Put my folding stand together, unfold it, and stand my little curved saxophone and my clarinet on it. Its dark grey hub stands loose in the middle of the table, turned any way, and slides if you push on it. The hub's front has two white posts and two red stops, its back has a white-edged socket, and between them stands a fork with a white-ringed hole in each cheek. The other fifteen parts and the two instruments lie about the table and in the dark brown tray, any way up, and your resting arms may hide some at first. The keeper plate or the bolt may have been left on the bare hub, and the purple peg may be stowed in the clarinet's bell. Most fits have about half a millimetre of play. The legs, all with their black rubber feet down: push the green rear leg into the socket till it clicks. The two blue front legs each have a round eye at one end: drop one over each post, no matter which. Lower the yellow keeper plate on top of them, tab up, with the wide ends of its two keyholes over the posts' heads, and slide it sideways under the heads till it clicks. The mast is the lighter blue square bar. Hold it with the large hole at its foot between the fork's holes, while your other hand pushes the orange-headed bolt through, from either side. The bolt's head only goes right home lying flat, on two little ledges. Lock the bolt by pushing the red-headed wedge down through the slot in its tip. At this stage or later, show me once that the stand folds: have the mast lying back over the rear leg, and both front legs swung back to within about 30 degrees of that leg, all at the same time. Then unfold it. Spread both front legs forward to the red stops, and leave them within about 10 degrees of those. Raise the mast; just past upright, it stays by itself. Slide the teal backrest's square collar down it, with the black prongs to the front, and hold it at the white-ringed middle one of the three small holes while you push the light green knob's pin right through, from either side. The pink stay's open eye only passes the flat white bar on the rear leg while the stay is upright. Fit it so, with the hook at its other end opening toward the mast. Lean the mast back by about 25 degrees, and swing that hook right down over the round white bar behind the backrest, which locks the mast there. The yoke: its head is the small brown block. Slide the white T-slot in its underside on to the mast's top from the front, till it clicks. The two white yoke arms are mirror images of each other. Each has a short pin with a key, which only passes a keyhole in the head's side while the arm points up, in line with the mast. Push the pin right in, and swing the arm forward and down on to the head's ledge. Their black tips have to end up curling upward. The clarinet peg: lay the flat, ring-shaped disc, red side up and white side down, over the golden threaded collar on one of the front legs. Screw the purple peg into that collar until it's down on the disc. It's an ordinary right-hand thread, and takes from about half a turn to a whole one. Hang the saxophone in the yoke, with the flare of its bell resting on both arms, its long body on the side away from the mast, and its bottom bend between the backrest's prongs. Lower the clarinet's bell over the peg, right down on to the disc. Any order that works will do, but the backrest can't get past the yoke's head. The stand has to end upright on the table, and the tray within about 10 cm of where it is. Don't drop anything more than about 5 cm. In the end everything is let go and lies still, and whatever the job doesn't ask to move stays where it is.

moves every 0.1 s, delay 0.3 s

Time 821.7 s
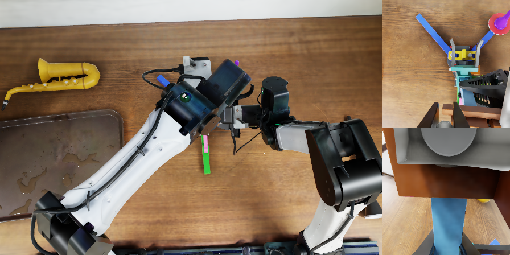C569 R506692329401511501496455589017 L502665327494585553599500511012

L497515506
L497516505
L497517504
L497519504
L497521503499499503500
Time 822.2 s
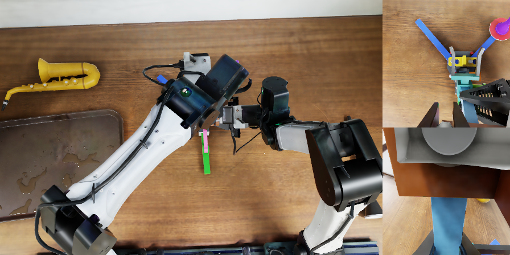C569 R506692329401511501496455589017 L502666331494584554599500510012

L497520502499499503500
L497518500498499503500
L497517498497499503500
L497516497497499503500
L497516497497499503500
